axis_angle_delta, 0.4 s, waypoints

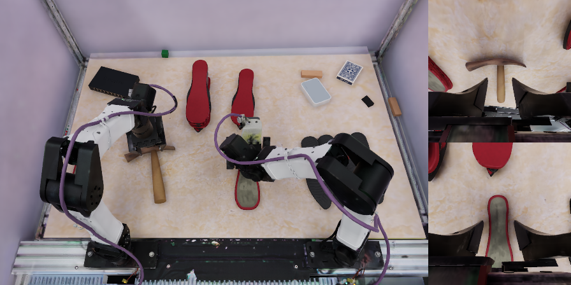R 297 -53 23, 71 -1 -70, -1 -100 0, 78. L 311 249 66, 25 5 -97, 20 -98 0, 61. Camera -165 15 956, 49 3 -87, 1 -100 -3

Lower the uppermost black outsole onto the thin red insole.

right position: 0.0 -2.0 5.0; rotation: -0.04 0.41 -0.91 0.4; gripper: 7.8
left position: -0.1 0.0 0.0; rotation: 0.98 0.20 0.08 0.5; gripper: 6.0
